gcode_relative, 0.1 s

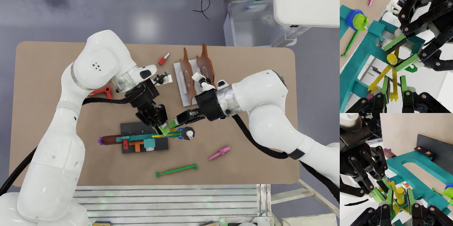R 506 -56 223, -34 81 -47, 4 -49 -87, 23. L 482 -14 241, -79 -53 -31, 5 -56 83, 18. Camera 476 10 1020, 8 -6 -99, 0 -100 6

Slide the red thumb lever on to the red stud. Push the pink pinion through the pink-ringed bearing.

T1 G91 G1 X3.6 Y-8.2 Z4.3 A-0.2 B0.0 C-0.2 S23.5
T2 G91 G1 X7.3 Y5.5 Z3.1 A0.0 B-0.2 C0.1 S17.9
